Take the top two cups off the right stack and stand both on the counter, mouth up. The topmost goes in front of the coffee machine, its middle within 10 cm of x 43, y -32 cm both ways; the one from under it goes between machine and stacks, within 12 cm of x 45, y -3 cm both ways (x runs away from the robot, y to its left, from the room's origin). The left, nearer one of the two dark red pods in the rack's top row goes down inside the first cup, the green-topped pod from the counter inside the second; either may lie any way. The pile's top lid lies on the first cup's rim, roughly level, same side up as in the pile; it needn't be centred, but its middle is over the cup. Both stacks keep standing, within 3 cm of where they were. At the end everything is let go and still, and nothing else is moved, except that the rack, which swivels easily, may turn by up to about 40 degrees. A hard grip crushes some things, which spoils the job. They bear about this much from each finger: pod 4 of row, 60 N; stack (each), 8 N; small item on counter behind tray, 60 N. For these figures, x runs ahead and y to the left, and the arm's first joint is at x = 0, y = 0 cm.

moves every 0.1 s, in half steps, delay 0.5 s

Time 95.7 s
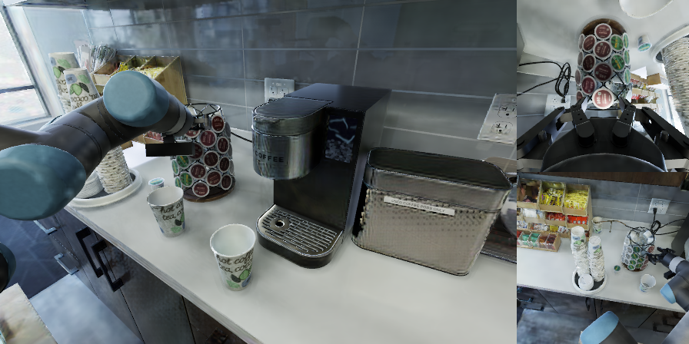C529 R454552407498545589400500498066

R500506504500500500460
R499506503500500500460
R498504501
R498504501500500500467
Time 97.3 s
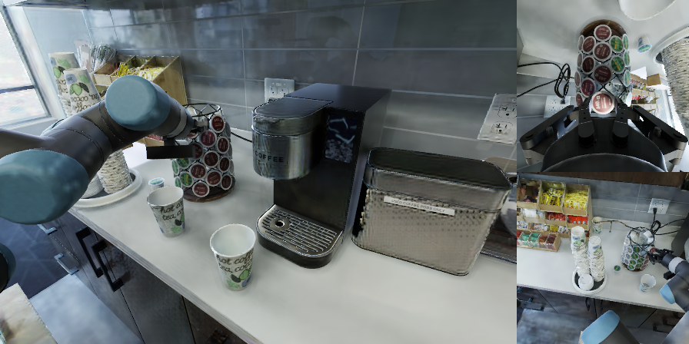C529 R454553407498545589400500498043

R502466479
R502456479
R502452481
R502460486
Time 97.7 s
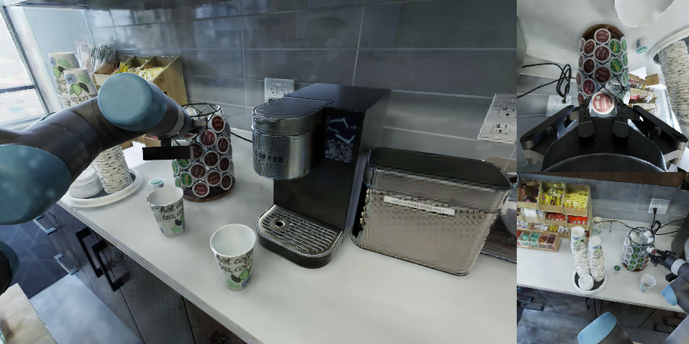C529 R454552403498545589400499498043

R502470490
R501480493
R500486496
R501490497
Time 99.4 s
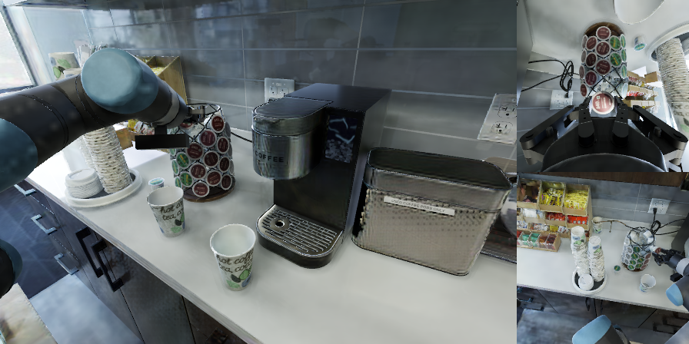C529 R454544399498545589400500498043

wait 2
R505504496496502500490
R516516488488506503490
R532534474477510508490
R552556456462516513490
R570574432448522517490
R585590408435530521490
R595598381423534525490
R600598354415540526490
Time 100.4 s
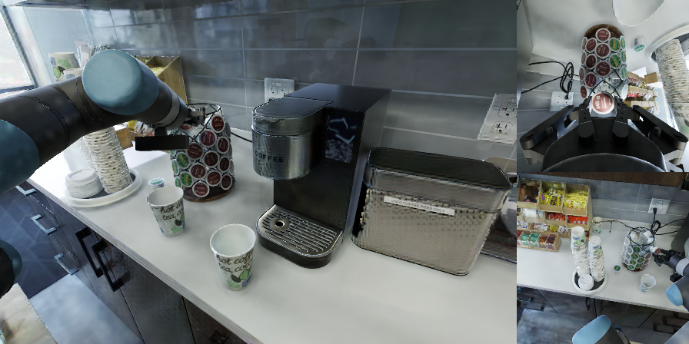C529 R454546399499547588400499499043

R599592333411542526490
R595580315408542525490
R586564306409542522490
R577546305413540521490
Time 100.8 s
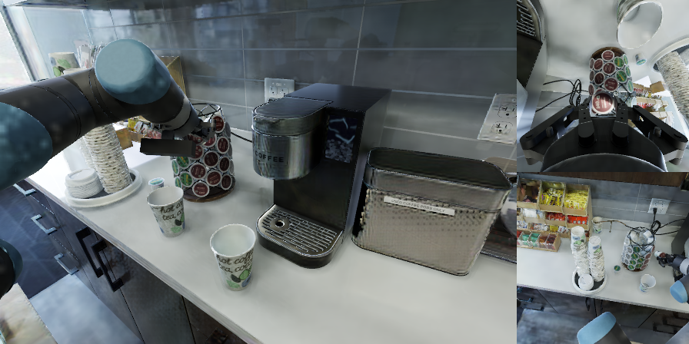C529 R462555392502563577401493508043

R568530314417536516490
R557514333427530514490
R545504360441524510490
R533498394457518507490
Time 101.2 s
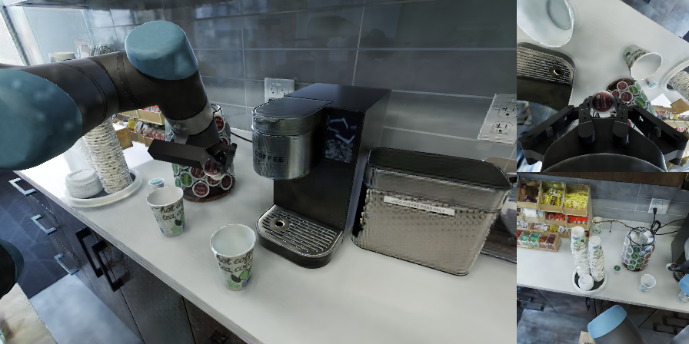C529 R474567374504587549405489528043

R521496431471512505490
R514496458483508501490
R507496477491504500490
R506496489
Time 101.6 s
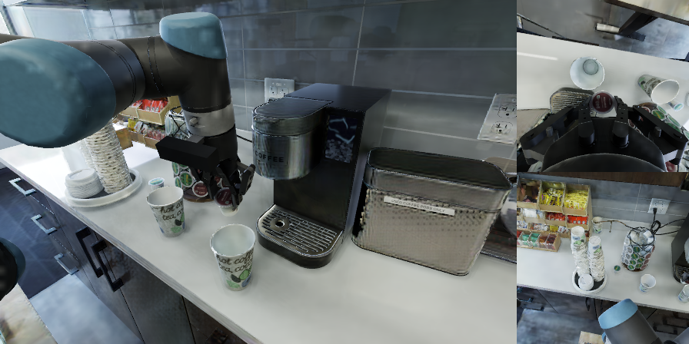C529 R482572352502599516411494545043

R504496494
R503496497
R503496497
hold
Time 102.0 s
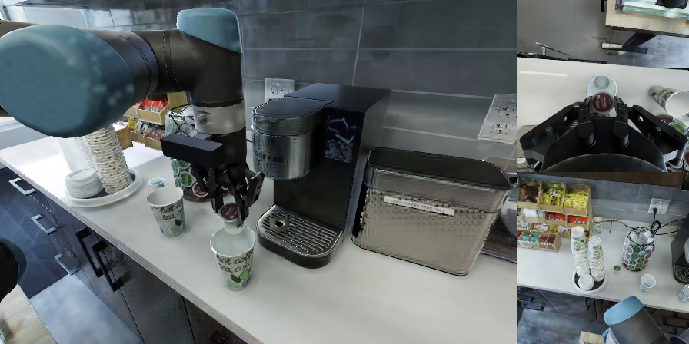C529 R485572342500600501414499550043

hold
hold
hold
hold
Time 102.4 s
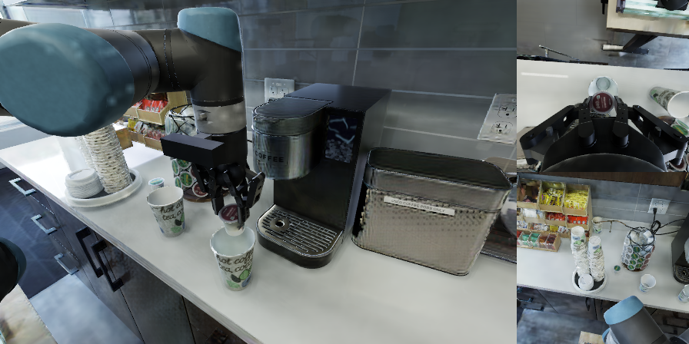C529 R485571341500600500414500551043

R498512501
R496524500
R496536500
R496536500
R496540500
R496544500
R496546500
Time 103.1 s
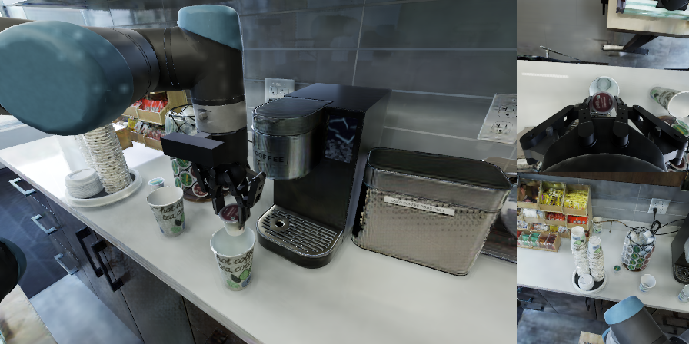C529 R485571340500600500414501551043

R496548500
R497550499
R498548501
R498542501
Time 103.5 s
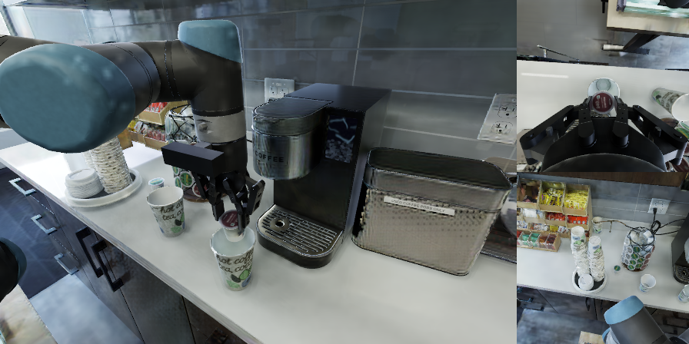C529 R485575340501600500414501551043

R498538501
R498532501
R498526501
R498520501
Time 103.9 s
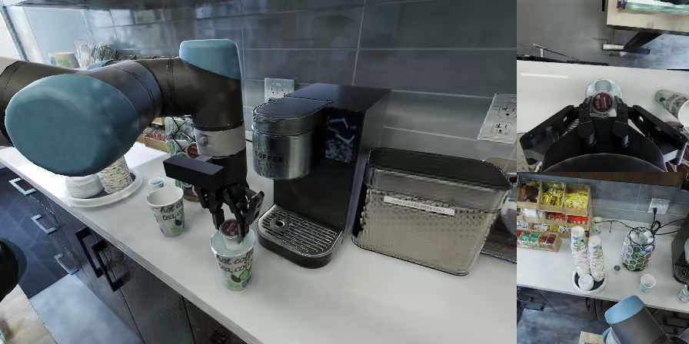C529 R485580340501600500414501551043

R498516501
R498512501501500502514
R498508501501500502510
R498506501501500502510
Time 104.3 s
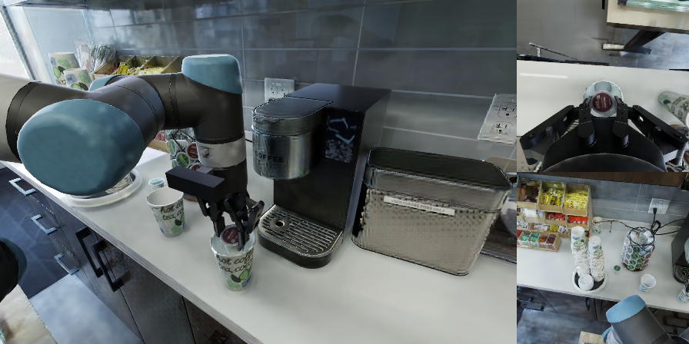C529 R484585340501600500414501551043

R498504501500500500510
R498490501500500500507
R500478500
R500466500
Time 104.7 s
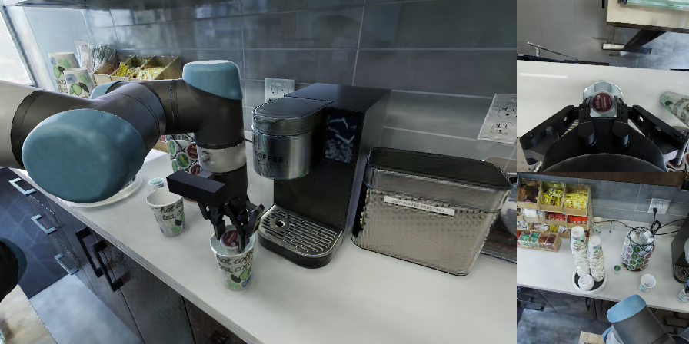C529 R484586340500600500414500551043

R500462500
R500456500
R500454500
R500450500500500500509
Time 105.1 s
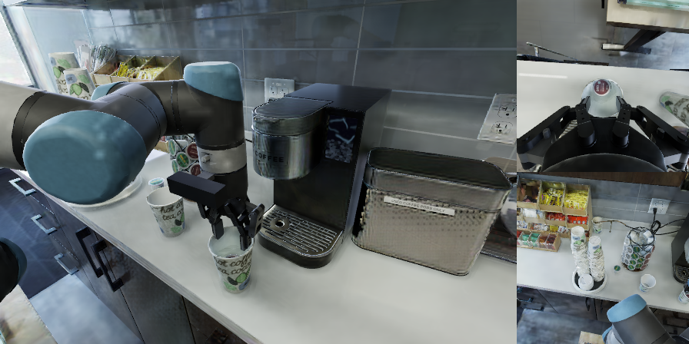C529 R484587340500600500414500551053

R500450500500500500509
R500460500499500498509
R500470500499500498509
R500480500
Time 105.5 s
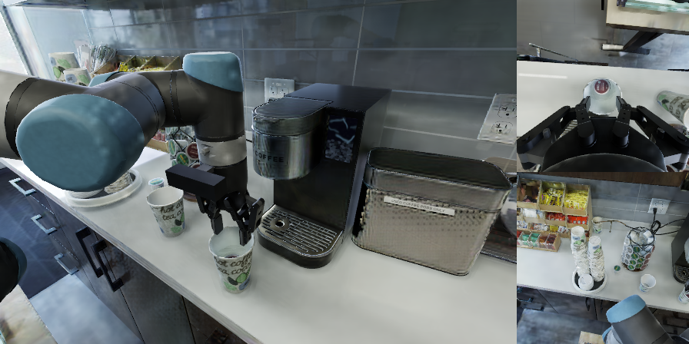C529 R484583340500600500414500551053

R500486500
R501490502
R501492502
R499494503
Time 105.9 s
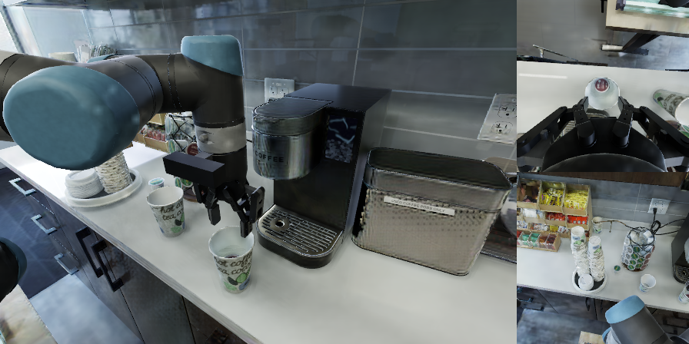C529 R484578340499600500414499551061

R498496501
hold
hold
hold
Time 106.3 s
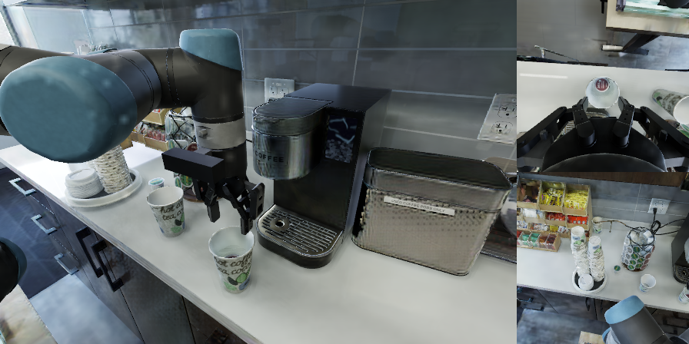C529 R484577340500600500414500551062

hold
hold
R492504517
R469506561
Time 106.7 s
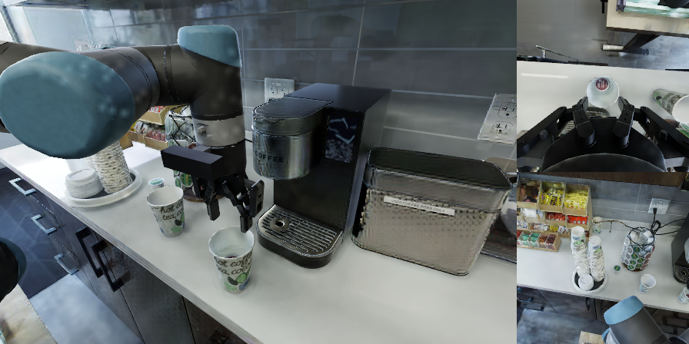C529 R484576340500600499414501551062

R431508622500502496500
R384512686499504494500
R333514734500506491500
R356512693500504491500
R322514701502504490500
R297516694502504490500
R334512650503504492500
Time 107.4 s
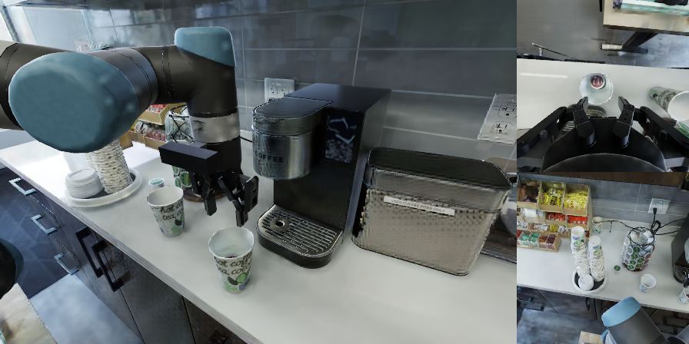C529 R481576347501600499414501551062

R317512642504504494500
R326512620504504494500
R350510596505504496500
R393508565
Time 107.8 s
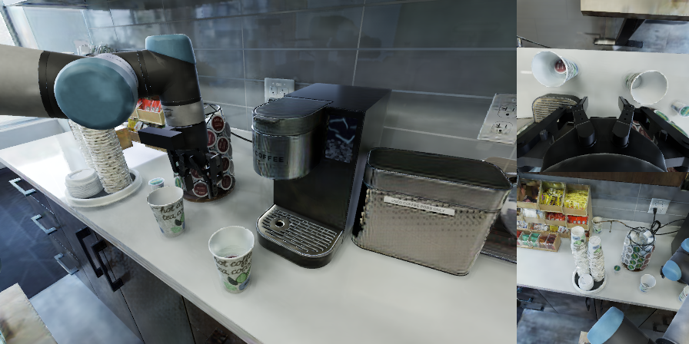C529 R462578372504600499415504553062

R434504537
R465502519
R485502509
R494502505
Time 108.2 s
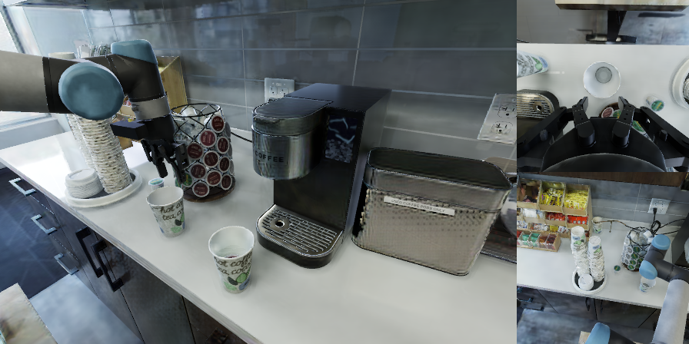C529 R440579390507600500416506554062

hold
hold
hold
R486514537501502502500
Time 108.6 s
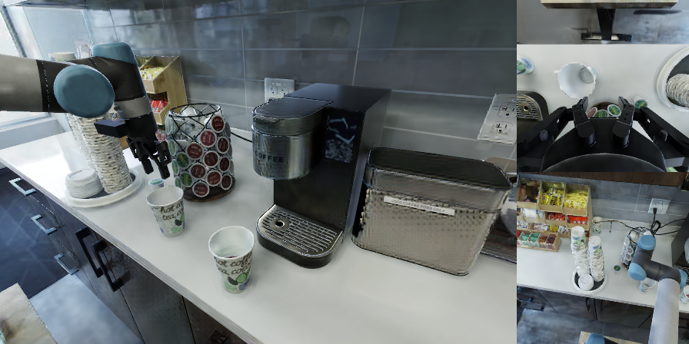C529 R430580396508600502417506555062

R445548620502506508500
R395584696500510513500
R403578680500510513500
R395580672499510512500
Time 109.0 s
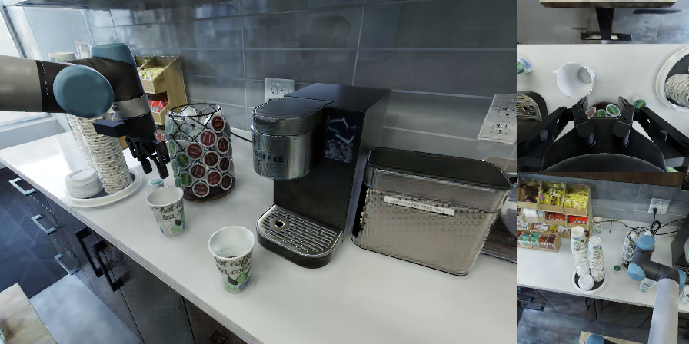C529 R430580397508600502417506555062

R424558617500506509500
R449538575500504504500
R471522542
R486510522
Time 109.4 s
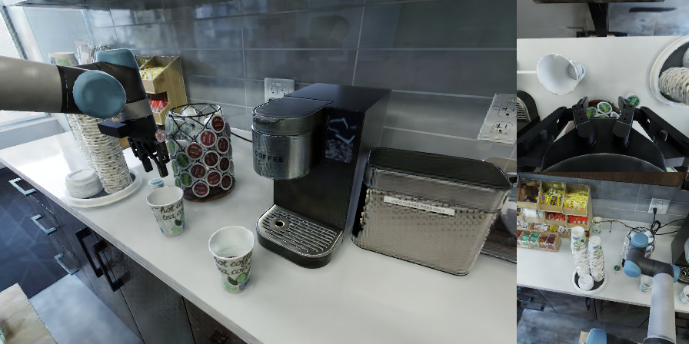C529 R424585408506600502418504557062

R494504511
R499502507
R502500504
hold
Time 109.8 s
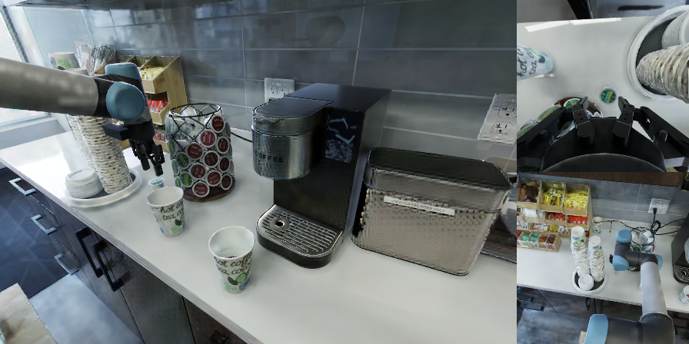C529 R414592424502600501420501560062

hold
hold
hold
hold
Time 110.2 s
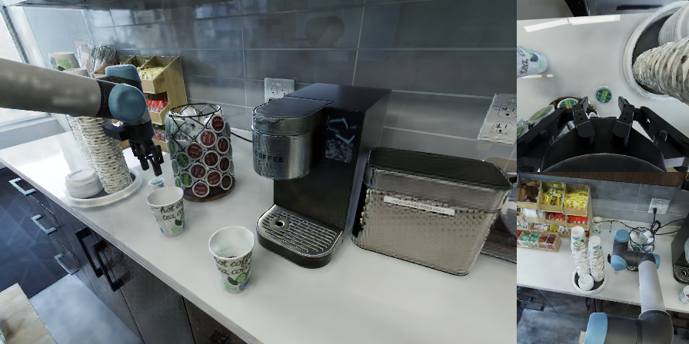C529 R413593426502600501420501560062

R499512498
R498524501
R498534501
R498534501
R498536501
R497538499
R497538499
R497532499
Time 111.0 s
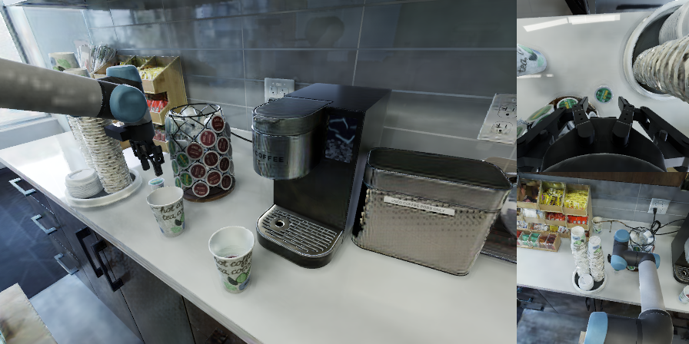C529 R413594426502600502420500560062

R497530499
R497528499
R497522499
R497520499
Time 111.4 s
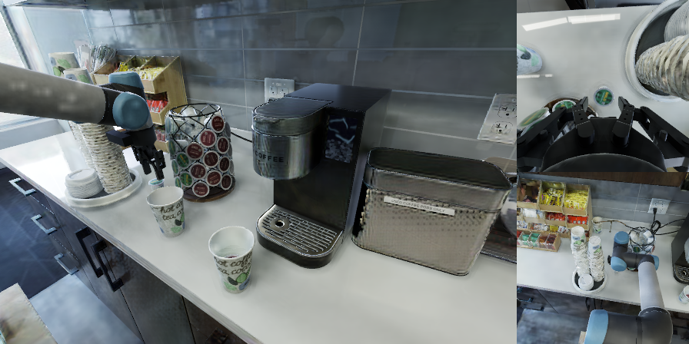C529 R413598427502600502420500560062

R497518499
R497514499
R497512499
R497510499498500501460
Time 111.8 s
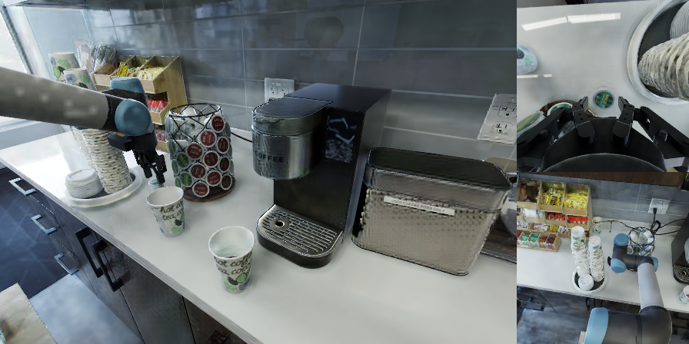C529 R413601427502600502420500560062

R497508499498500501460
R497508499498500501460
R497506499
R497504499500500500471
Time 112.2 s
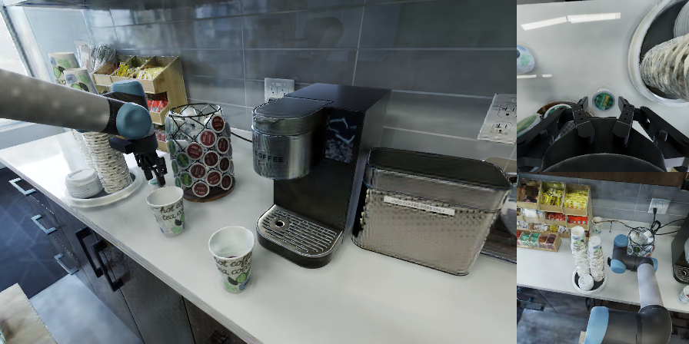C529 R413603427502600502420500560062

R497504499500500500476
R497492499500500500476
R497480499500500500476
R497468497
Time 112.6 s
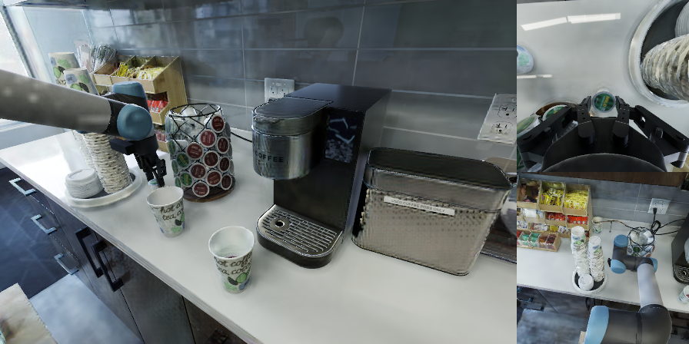C529 R413604427502600501420500560044

R497458499
R497464499
R498472501
R498480501
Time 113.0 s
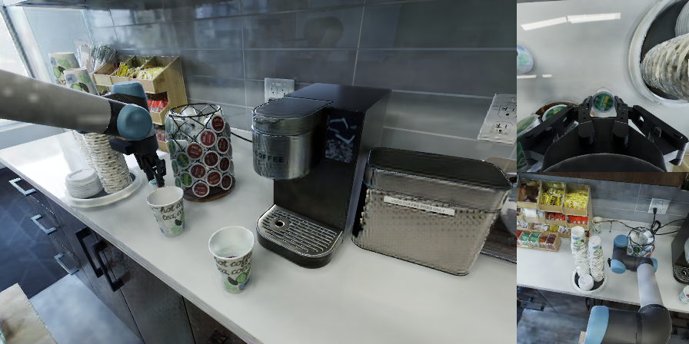C529 R413604427502600501420501560044

R498486501
R498490501
R500492500
R500492500
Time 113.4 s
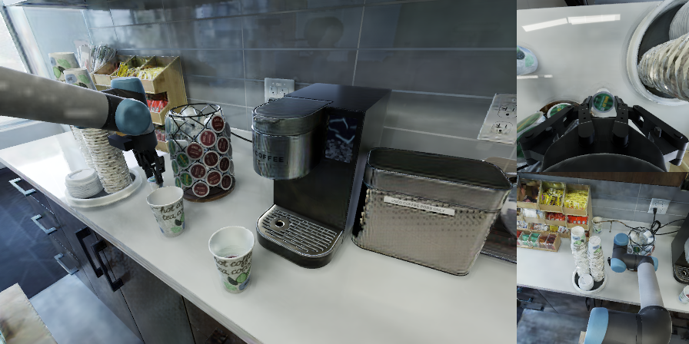C529 R413601426501600501420501560044

R500494500
hold
hold
hold
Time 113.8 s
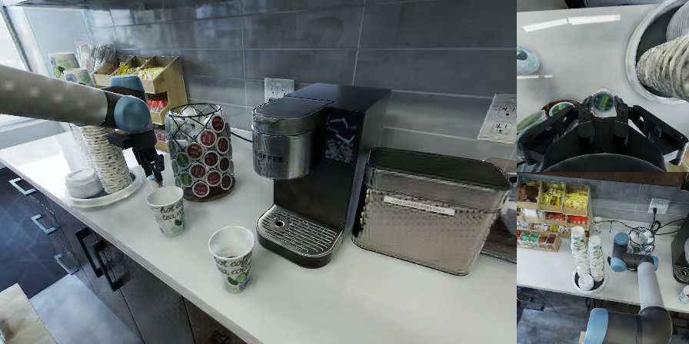C529 R413599427501600501420501560044

hold
hold
R515484484499502498490
R552438441502508490490
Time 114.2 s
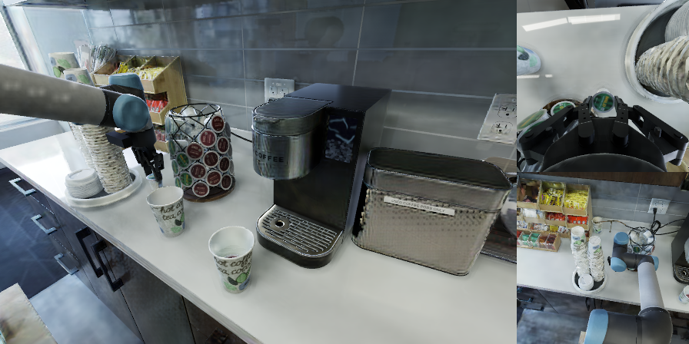C529 R413598427502600502420501560044

R592382380502514481490
R619338324503520472490
R598364344502518477490
R589364331500520476490
R563394356500516480490
R543426394498512486490
R527454430498508492490
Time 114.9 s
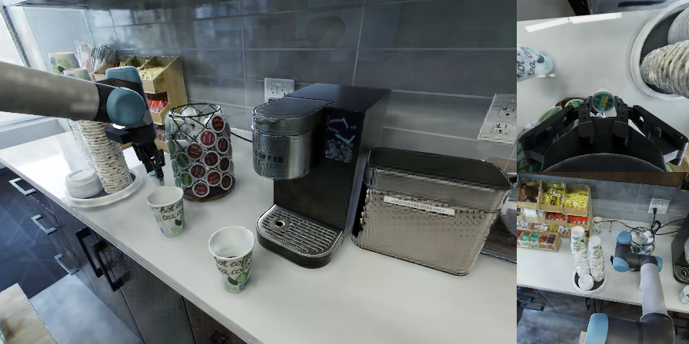C529 R418592421505600502422503562044

R515478460498504496490
R508492479
R503498488
R501502493
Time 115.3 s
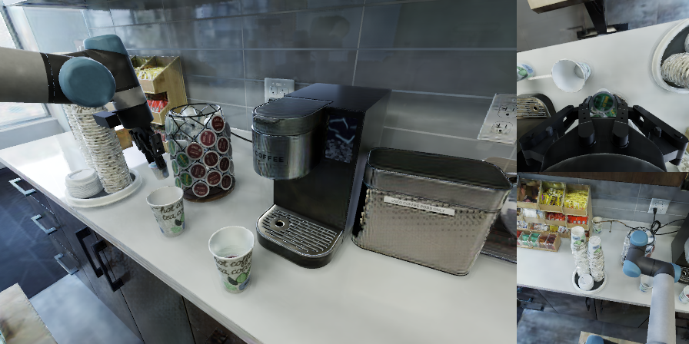C529 R429574402516599502427510568044

R500502496
hold
hold
R510504484498502505490
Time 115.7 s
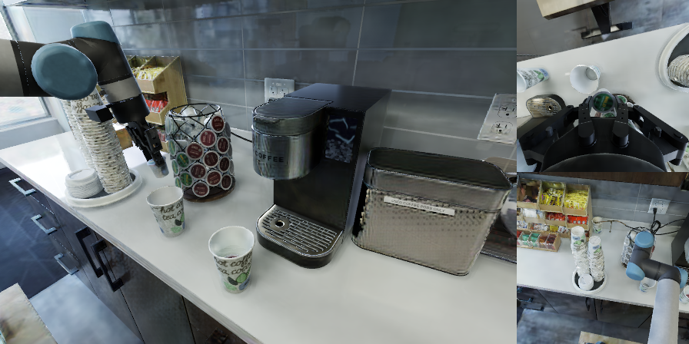C529 R432570395518598502429512570044

R533508447497502521490
R551508410496504535490
R554506402498506538490
R542502423501504530490
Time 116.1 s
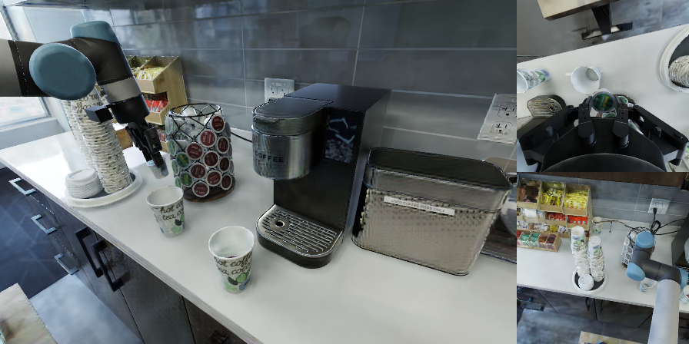C529 R432570394518598501429512570044

R527498450501504522490
R514498474503502512490
R508496490
R504496498
R503496501
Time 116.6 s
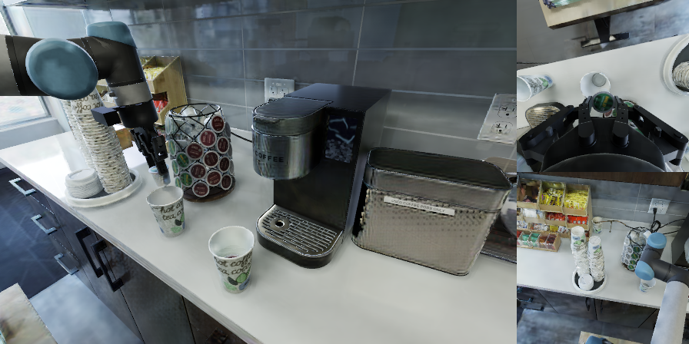C529 R437571386507600499429506571044

R502496504
R501496502
hold
hold
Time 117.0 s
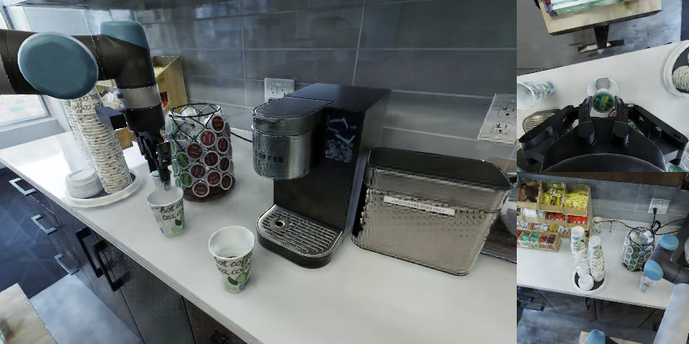C529 R439572381500600499430500572044

hold
hold
hold
R500514500
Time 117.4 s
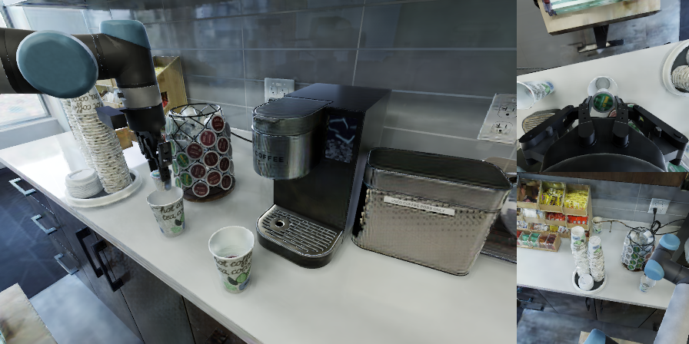C529 R439571381500600500430500572044

R497526499
R497536497
R497536497
R497540497
R498544496
R498546496
R498550496
R498552496
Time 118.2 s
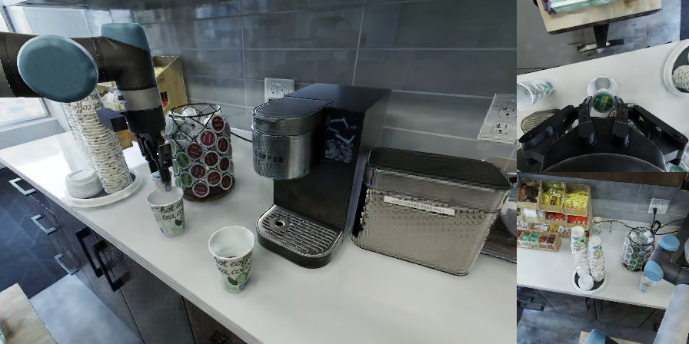C529 R439573381500600500430500572044

R498550496
R498546496
R499542498
R501534497
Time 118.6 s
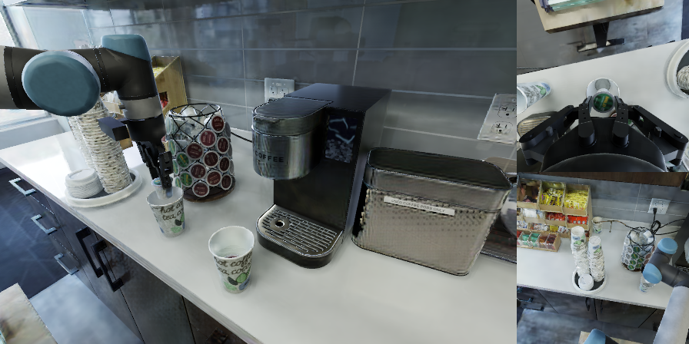C529 R439577381500600501430500572044

R501530497
R501524497
R501518497
R501514497498500501514
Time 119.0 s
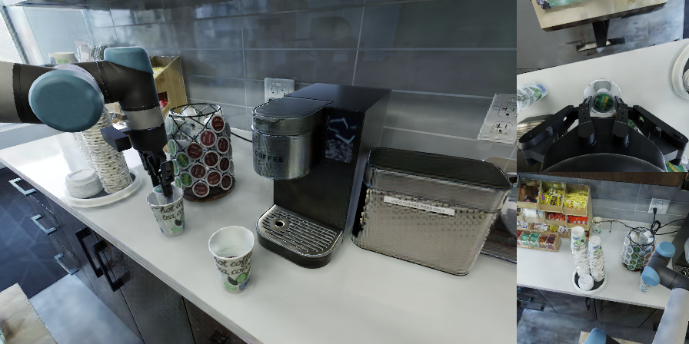C529 R439582380500600501430500572044

R499510498498500501509
R499508498498500501509
R499506498498500501509
R500492500498500501506
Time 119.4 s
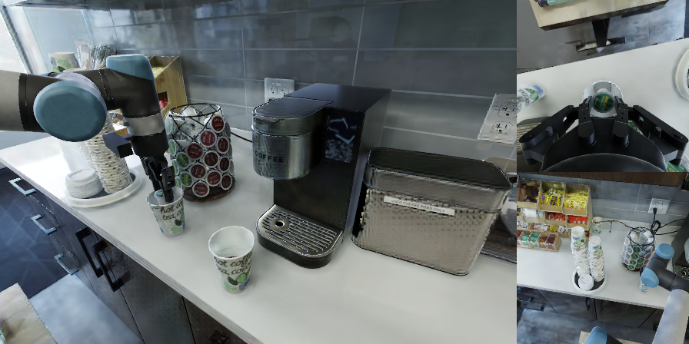C529 R439585380500600501430500572044

R500478500
R500466500
R500460500
R498456501
